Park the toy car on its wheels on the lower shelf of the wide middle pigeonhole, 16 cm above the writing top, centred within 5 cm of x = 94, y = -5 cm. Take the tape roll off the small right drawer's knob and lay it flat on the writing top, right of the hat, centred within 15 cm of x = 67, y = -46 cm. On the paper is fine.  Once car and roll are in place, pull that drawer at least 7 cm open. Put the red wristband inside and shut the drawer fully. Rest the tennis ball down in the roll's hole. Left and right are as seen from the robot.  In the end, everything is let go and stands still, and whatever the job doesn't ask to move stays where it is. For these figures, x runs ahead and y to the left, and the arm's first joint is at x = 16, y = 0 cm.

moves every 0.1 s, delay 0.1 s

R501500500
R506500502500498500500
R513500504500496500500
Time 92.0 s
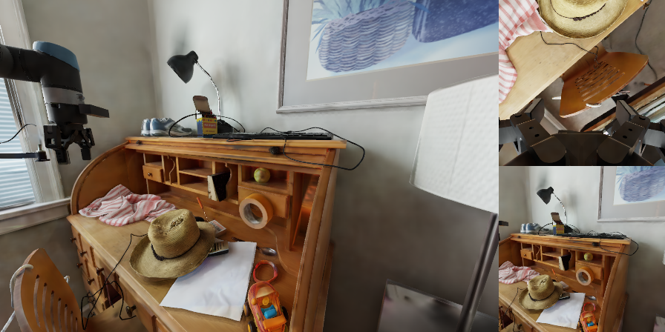C510 R368519371501600498529498404085

R522500506500493500500
R532501508500490500500
R543501509500487500500
R553503510501485500500
R563504511501482500500
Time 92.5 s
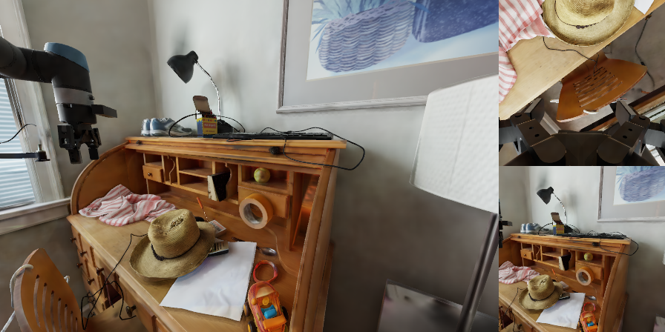C510 R374519373501600498535498406085

R572507511501480500500
R580510510501477499500
R588513508501475499500
R595517504501474499500
R601521500500472499500
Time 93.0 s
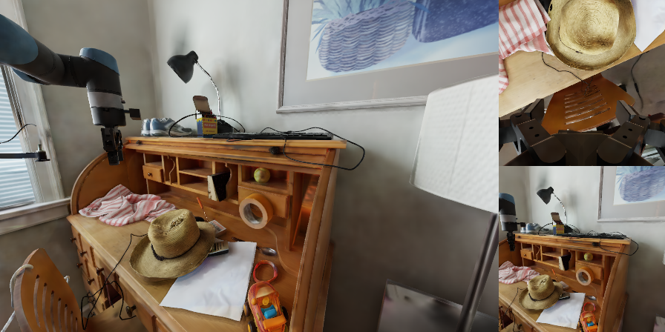C510 R394520376502600500553499415085

R607526496500471499500
R611531491500470499500
R613536485500469499500
R615542479500468498500
R615547473500468498500
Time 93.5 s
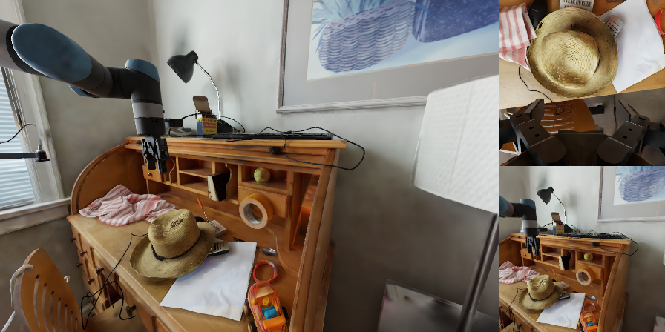C510 R429528376503600501578498437085

R614551467500468498500
R611555462499468498500
R607559457499469498500
R602562452499469498500
R596564449499470498500
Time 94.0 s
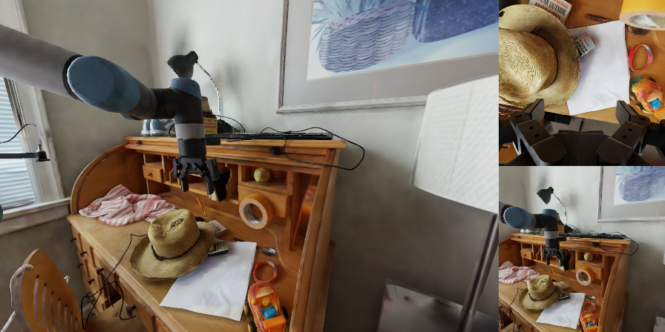C510 R462543366505600502594496466085

R590566446499471498500
R582566445498473498500
R575565445498474498500
R566563446498476499500
R558559448498478499500
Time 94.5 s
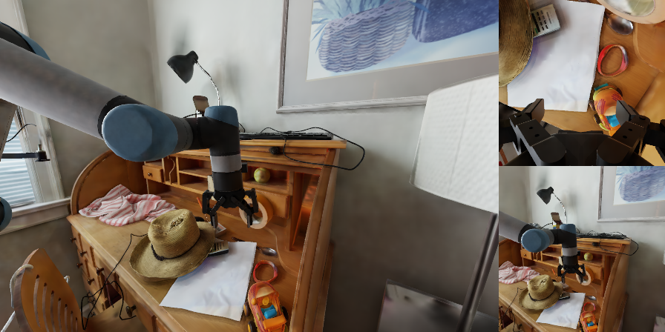C510 R489561351507600502600493496085

R550555452499480499500
R542549457499483499500
R534543463499486499500
R526535470499489499500
R518526477499492500500
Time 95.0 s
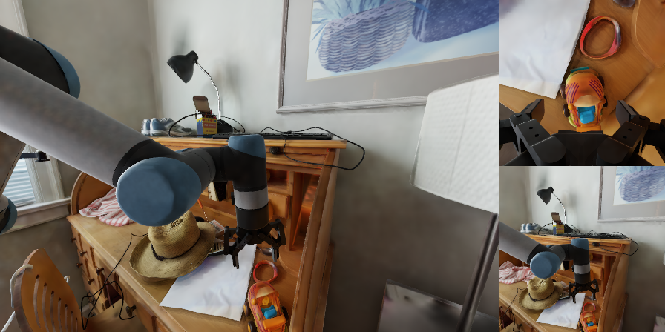C510 R504576338508600502598491516085

R511517485500495500500
R506511491
R503507495
R501505497
R500504498
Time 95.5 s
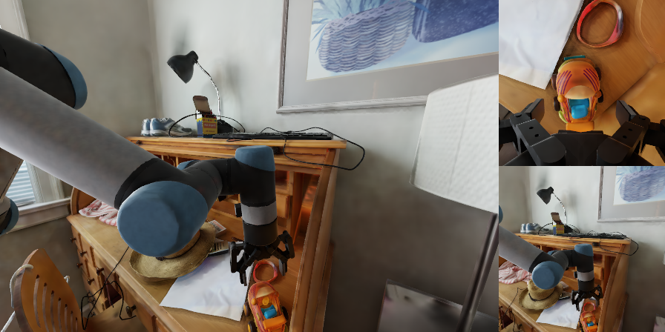C510 R507581333509600502597491521085

R500503499
R500502499
hold
hold
hold
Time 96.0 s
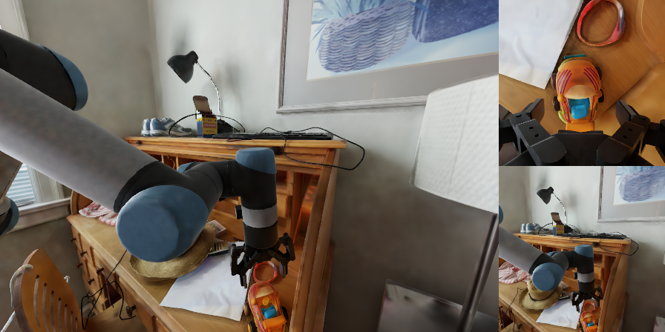C510 R507582333508600502597491521085

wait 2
R500505500
R500511499
R501517498500499500500
R501522497
R501522497
R501523497
R500524498500499500500
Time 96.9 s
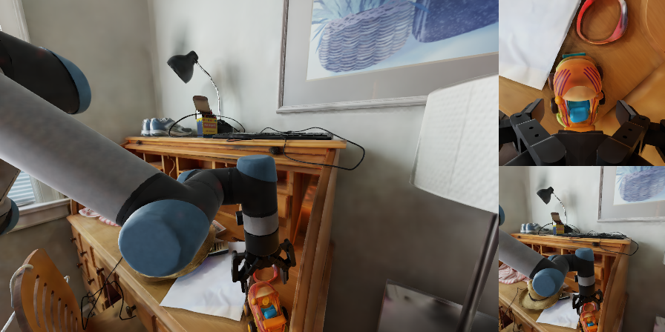C510 R508586332509600502597491522085

R500525498
R500526499
R500524499500499501500
R500521499
R500519500
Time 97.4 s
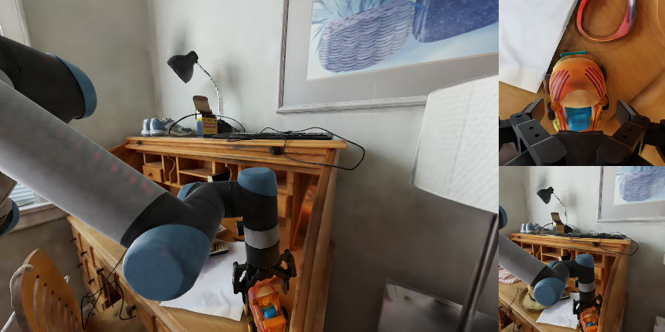C510 R509593332509600502597491523085

R500514500
R500510500
R500506500500499500465
R500504500500499500465
R500502500500500500465
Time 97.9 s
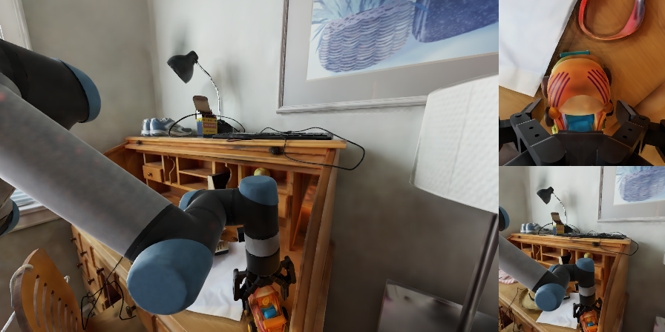C510 R509597332508600502597492523085

hold
R500501500500500500479
R499500500500500500483
R499500500500500500483
R499500500500500500483
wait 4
R497494501500506500490
R494489502500513500490
R494488502500514500490
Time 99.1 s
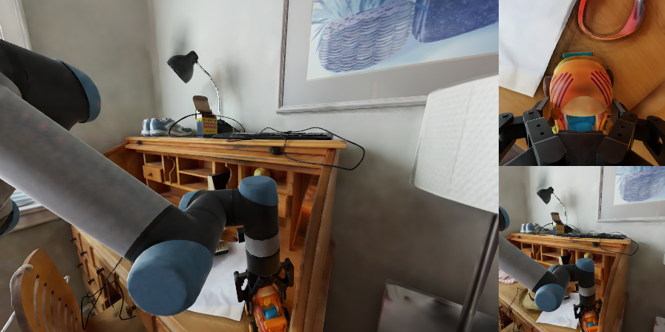C510 R509597332508600502597491522067

R494488501500518500490
R495489501499521500490
R495491500499524500490
R496492500499526500490
R496493500500528499490
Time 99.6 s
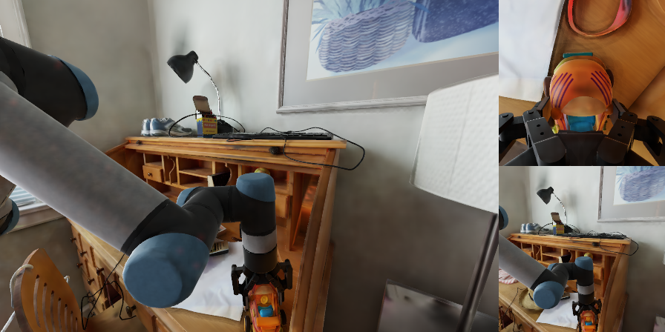C510 R507595331508600500600492503067

R496493500500529499490
R496493500500529499490
R496493500500529499490
R496493500499529499490
R496493500499529499490
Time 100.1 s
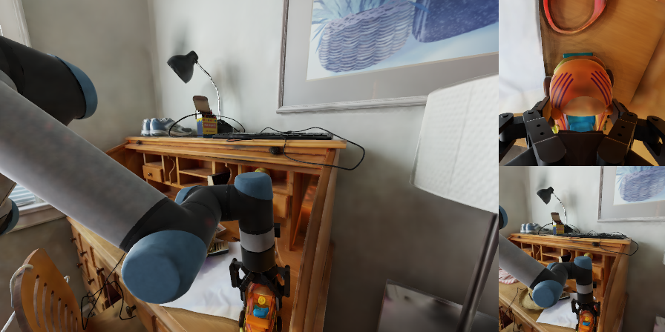C510 R506595331508600498596492473067

R496496500499530499490
R496498499500531499490
R497501500500524499490
R498503500500517500490
R499503501500510500490
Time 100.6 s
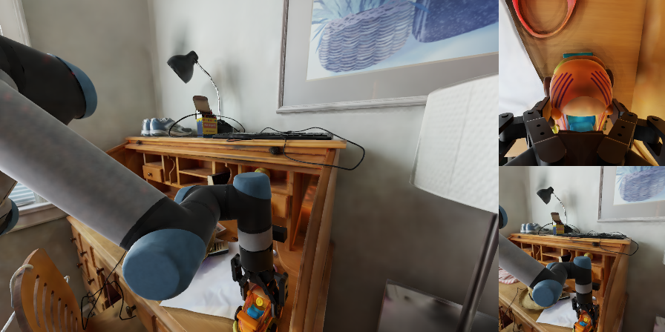C510 R505595330507600496584492446067

R499503502500505500490
R499502502499502500518
R499501502499501500518
R499501502499500500518
R499501502500500500518
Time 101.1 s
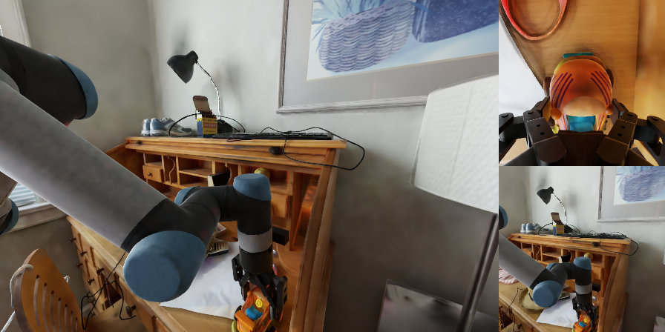C510 R505596330507600495580492440070

R499501502500500500511
hold
hold
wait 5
R500499499506499496500
R500498498513499491500
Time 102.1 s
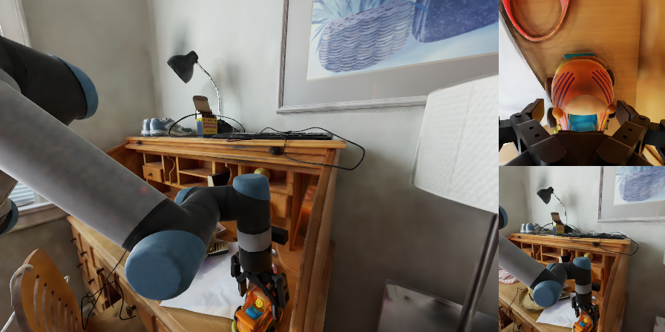C510 R504596331507600495580492440085

R499497497519499487500
R500494496523499484500
R500492495525499483500
R500491495525499483500
R500491495525499482500
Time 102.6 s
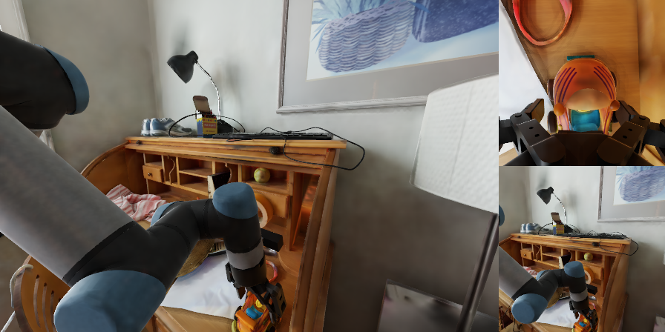C510 R504597331518597514580494440085

R499490494526499482500
R499490494526499482500
R499489494525499482500
R500490495520499485500
R499492495519499486500
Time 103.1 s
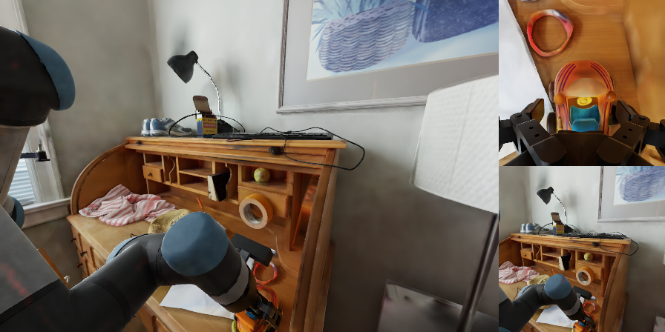C510 R503596330534586539579496439085

R499494495518499488500
R499495495517499489500
R499496495516499489500
R499496495516499489500
R499496495516500489500
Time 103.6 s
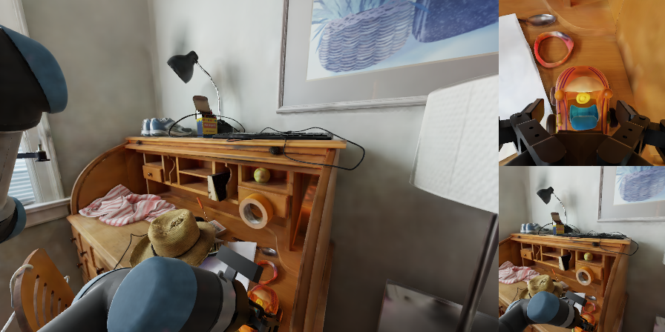C510 R503594329543573553580497440085

R499497496512500492500
R499497496512500492500
R499497495513500492500
R498497495514500491500
R499498495513500492500
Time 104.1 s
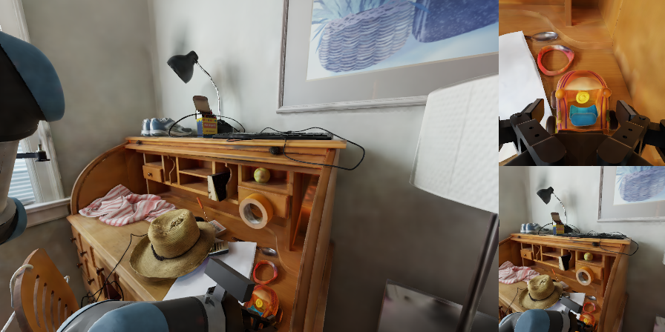C510 R502594328549559564580499440085

R498498495513499491500
R499497495514499491500
R498497495514499490500
R499497496513500492500
R500497496509500494500
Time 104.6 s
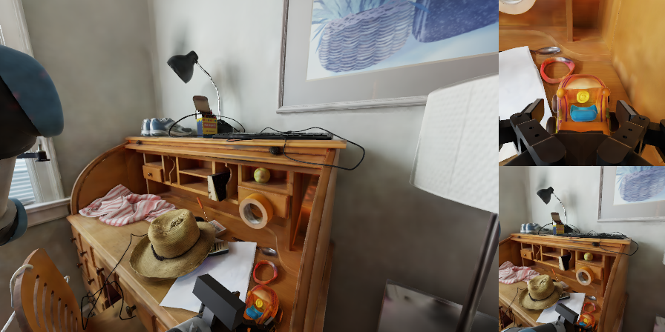C510 R502593328553545572580500440085

R500498496506500496500
R501498497503500498500
R501499497
R502499497
R502499497
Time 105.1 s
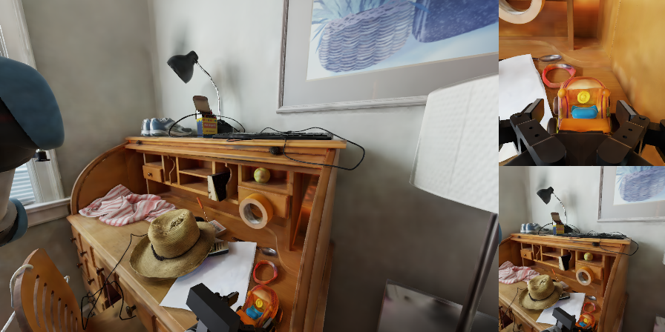C510 R501593327555538575580501441085

R501499498
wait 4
R502502502
R503504503
R505507504500501500500
R505509506
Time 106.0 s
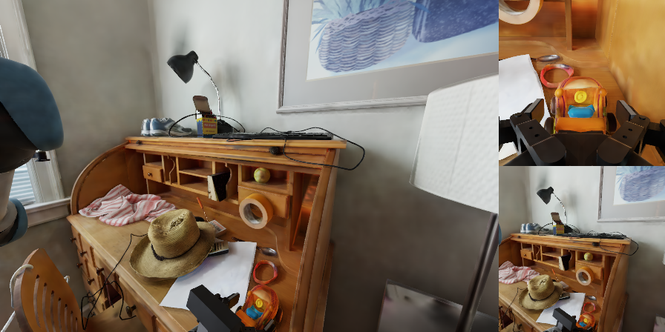C510 R502593327555538575580501440085

R505508506
R504507505
R502505505500500500460
R501504504500500500460
R500503503500500500460
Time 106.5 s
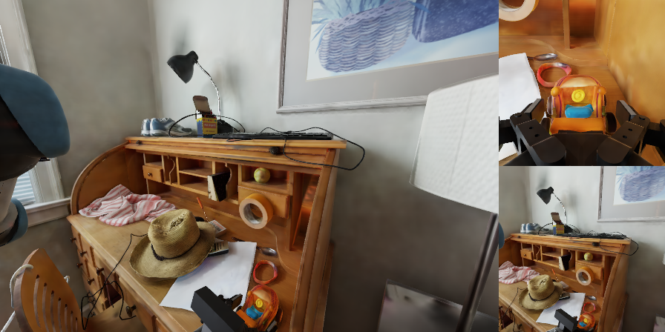C510 R504595327556537574580501440085

R500502503
R500501503500500500474
R500501502500500500484
R500501501500500500484
R499501501500500500484
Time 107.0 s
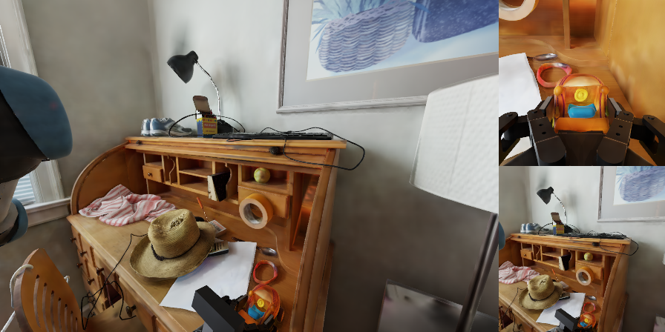C510 R504595328556537574580500439061

hold
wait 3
R498495499
R497489498
R496483497
R495478496
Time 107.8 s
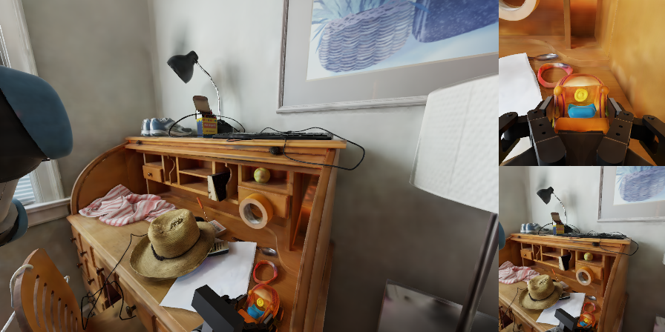C510 R503595329556537574580500440061

R495474495
R495471495
R496473495
R498478496
R499483496
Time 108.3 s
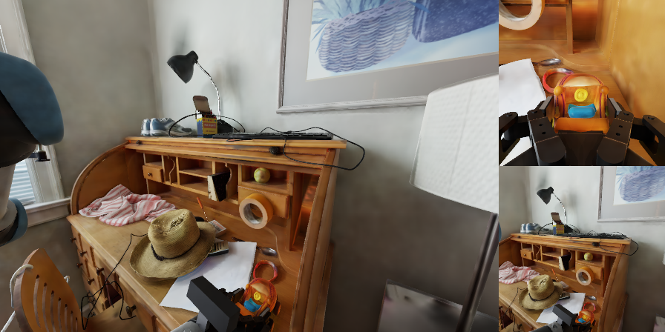C510 R501590328555538574580501440061

R501488497
R501490497
R501491497
R501492497
R501492497
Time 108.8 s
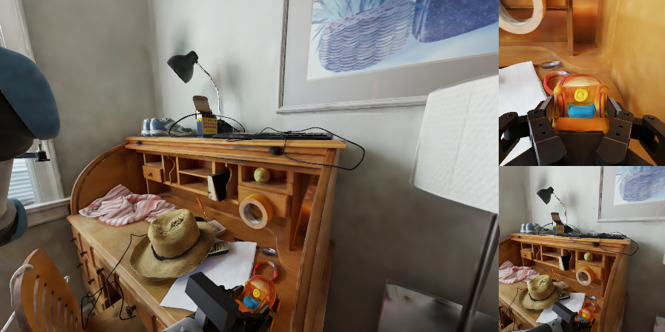C510 R501588328556538574580501440061

R501494498
R501497499
hold
hold
hold
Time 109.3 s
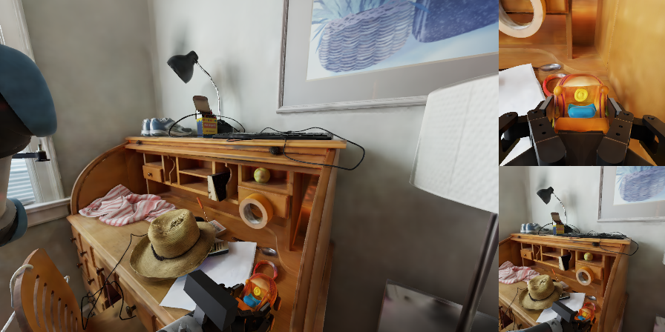C510 R501586327556537574580500439061

hold
R496497505
R486485520499499501490
R469467541
R447447565499498501490
R422431586499497501490
R432442573
R414436581499497500490
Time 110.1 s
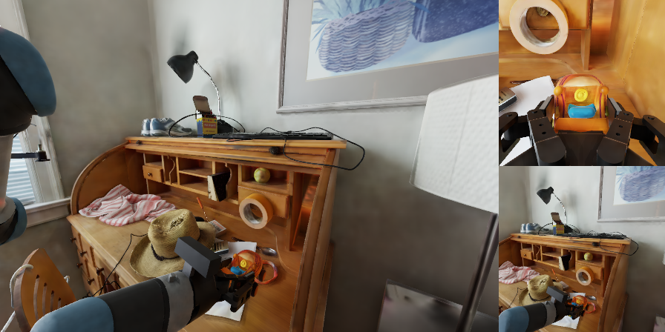C510 R491575340555538574580500441061

R434454560
R414448569
R396446574500497500490
R412457560
R400457561
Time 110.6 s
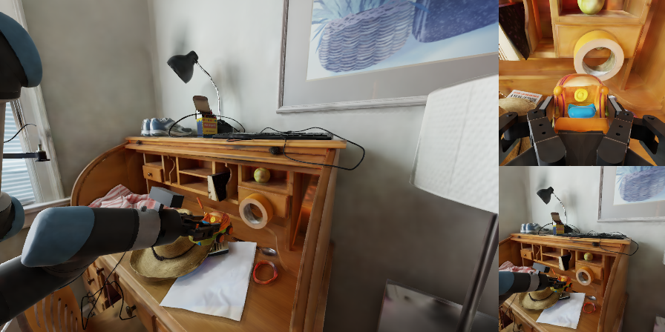C510 R467558361553538576582500443061

R397462556
R400466550501498500490
R416474539
R441483526
R463491516
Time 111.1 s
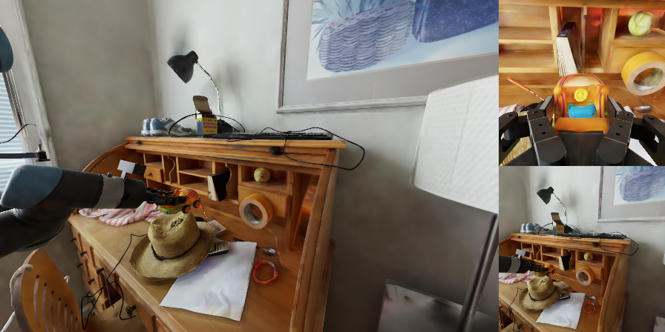C510 R438546377552538577583500444061

R480496508
R490499505
R495500503
R497501502
R498501501
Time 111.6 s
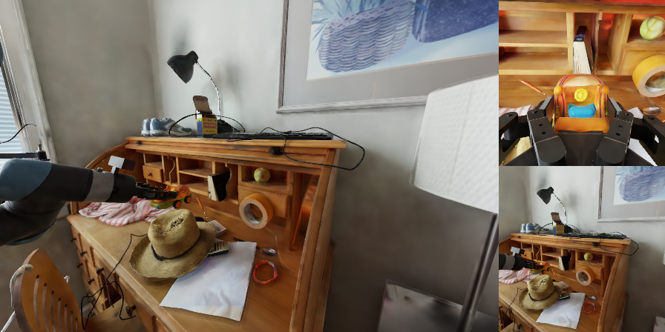C510 R432544380551537577583501445061

hold
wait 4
R500502505
R498506518498499500490
R495512539497498501490
R490517562496498501490
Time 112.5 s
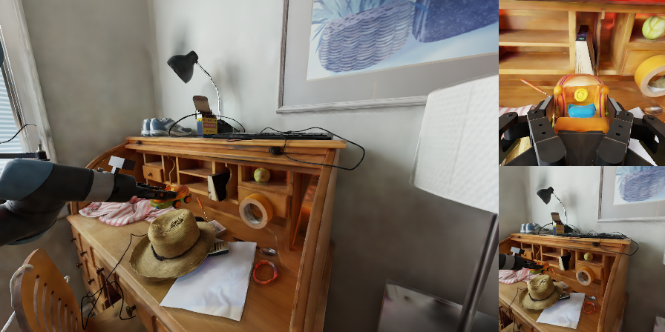C510 R431545381551538577583500445061

R482521584496498501490
R473523601498498500490
R463522610
R456520609503498499490
R454516597504499499490
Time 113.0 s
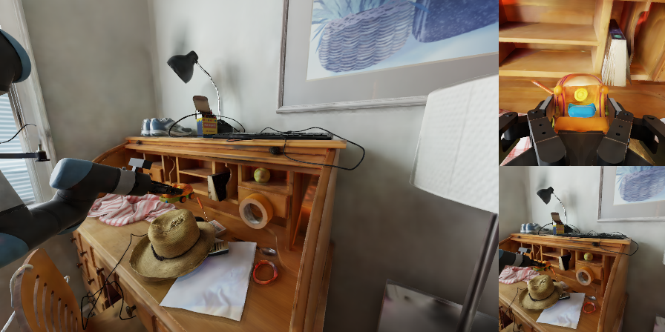C510 R425551406549541577585499447061

R460512576505499499490
R471508550504500500490
R482505530
R491504515
R496503508
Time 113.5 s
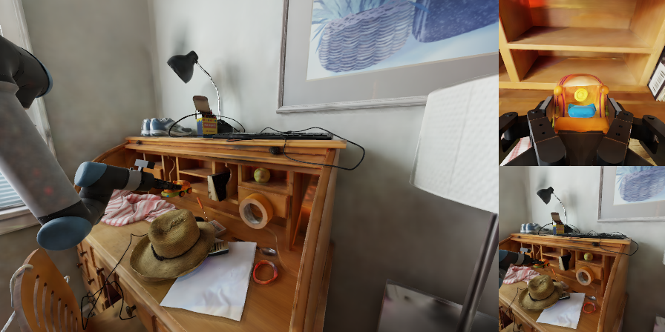C510 R414554427549538579585500447061

R499502504
R500502502
hold
hold
hold
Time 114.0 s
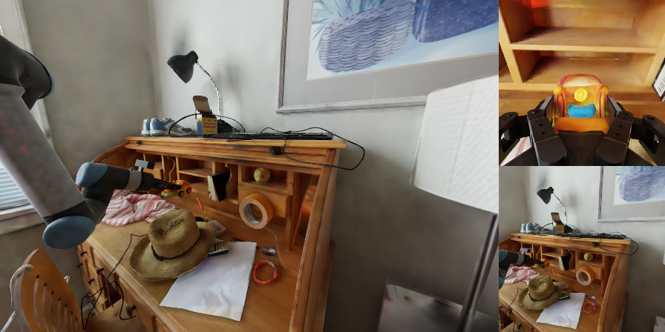C510 R413554428549537579585501447061

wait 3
R503499505
R506498510500499499490
R508498515
R510498519
R511498521501499498490
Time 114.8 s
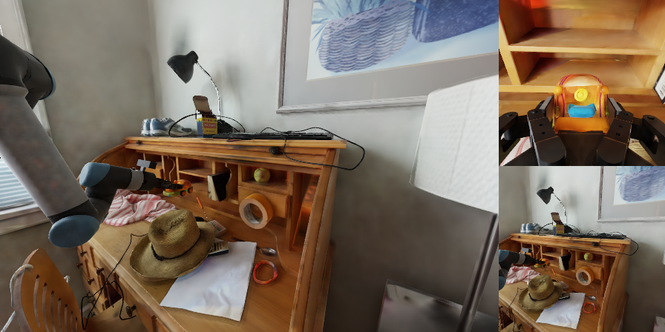C510 R415554430549537579585500448061

R509498517
R509499518
R510499518
R511500519
R512500520
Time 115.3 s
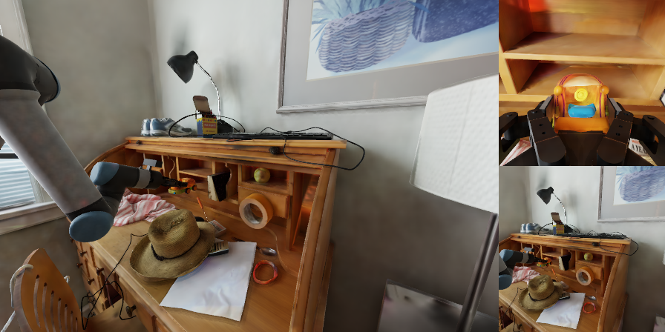C510 R418553435549536580586499448061

R512501521
R512501522
R512501522
R512501521
R512501521
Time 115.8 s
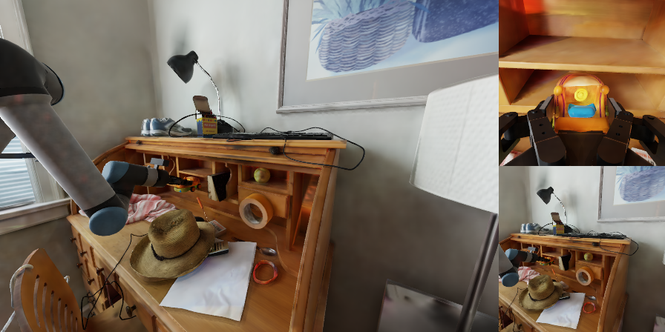C510 R422553442549535580586499448061

R512501521
R512501522
R512501522
R513502522
R513502522
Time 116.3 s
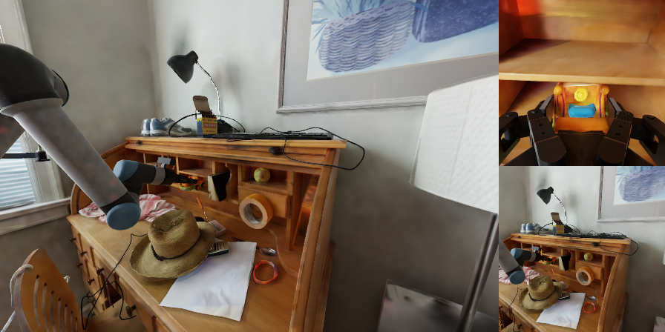C510 R425554448549535580586499448061

R513502521
R510502518
R508502514
R506503512
R506504511
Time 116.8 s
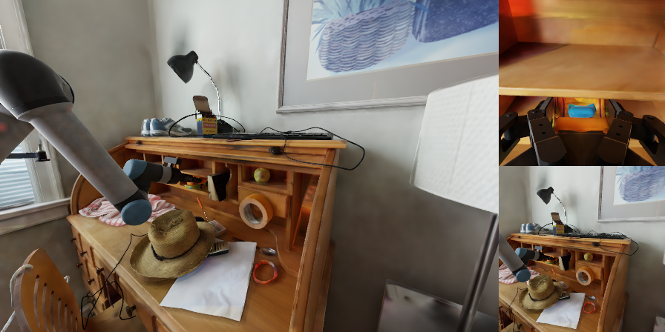C510 R429554453549535580586499448061

R505504509
R504503508
R502502505499500501524
R501502503499500501524
R500501502499500501524
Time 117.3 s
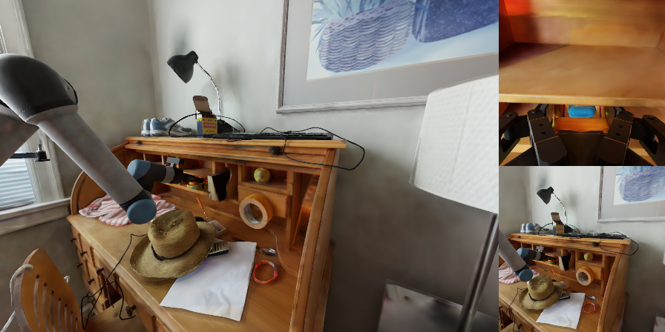C510 R430555456549536580586499448061

R500501501500500500524
R499500501500500500517
hold
hold
hold
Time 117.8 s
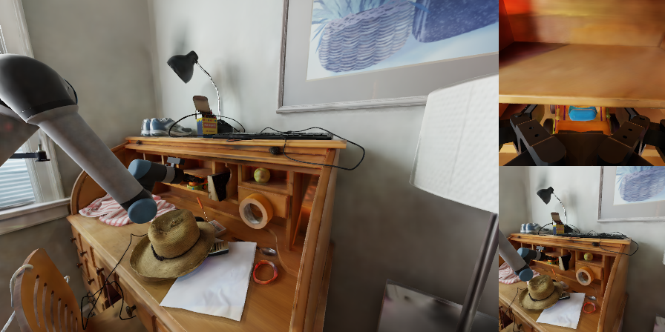C510 R430555456548536580586499448085

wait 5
R497498495
R495497490
R493495487
R492492485
R492491485
R492490485
R494491487
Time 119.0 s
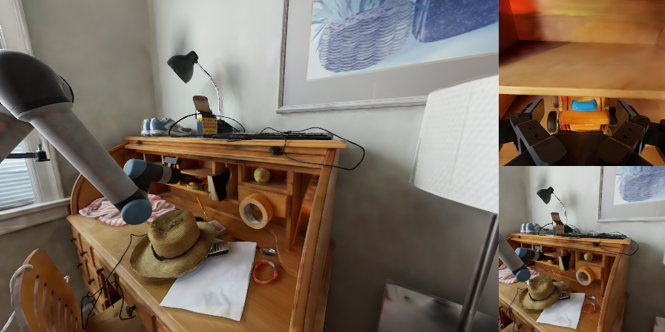C510 R428554453548537580586500448085

R495491488
R495491489
R496492489
R496492490
R496492491
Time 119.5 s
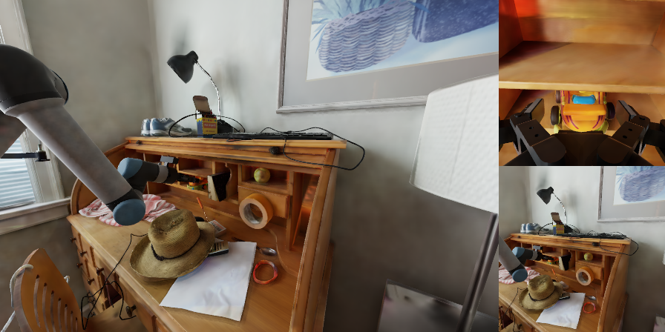C510 R426553450548537580586500448085

R497493491
R497493492
R498493493
R498494493
R498494494
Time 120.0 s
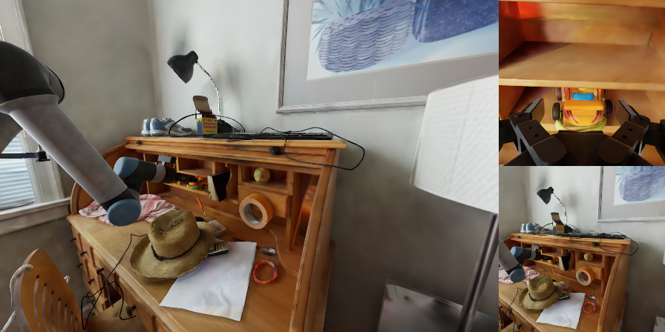C510 R425552448548537580586500448085

R498494494
R498494495
R499494495
R499494495
R499494495
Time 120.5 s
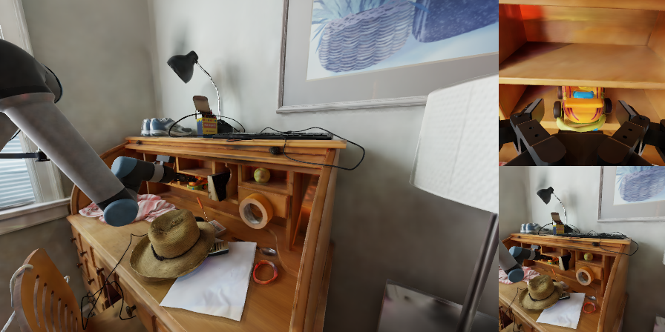C510 R424551447548537580586500448085

R499495495
R499495495
R499495495
R499495495
R499495495
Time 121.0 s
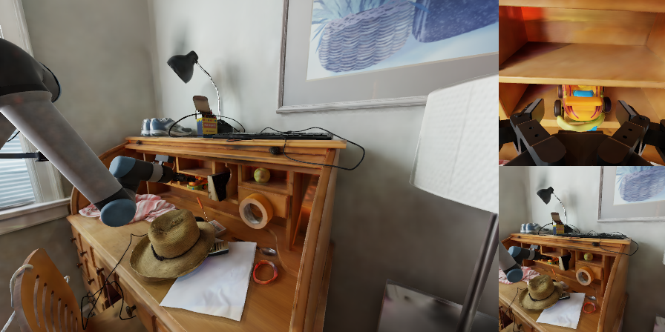C510 R423551445548537580586500448085

R499495496
R500495497
R500495498
R501495498
R501496498
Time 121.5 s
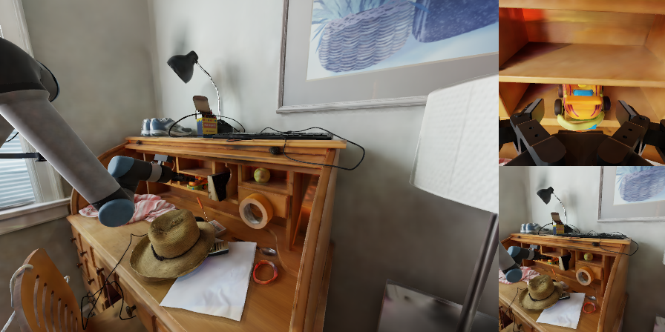C510 R423550445548536580586500448085

R501497499
hold
hold
hold
hold
